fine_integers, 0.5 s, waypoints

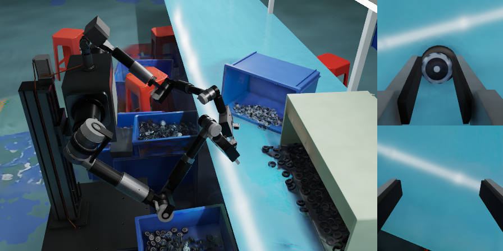R 588 -213 96, 50 19 -85, 36 -93 0, 57. L 635 -19 45, 33 -8 -94, -24 -97 0, 21. Camera 212 -1491 1172, 11 82 -56, 99 -14 0
58799,-21254,9644,-28731,-5298,-8290,5662,63526,-1870,4485,30359,-3703,5306,2088

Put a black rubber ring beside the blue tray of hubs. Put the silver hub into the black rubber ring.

58804,-21256,9638,-28733,-5282,-8285,5531,63537,-2062,2867,30359,-3682,5270,894
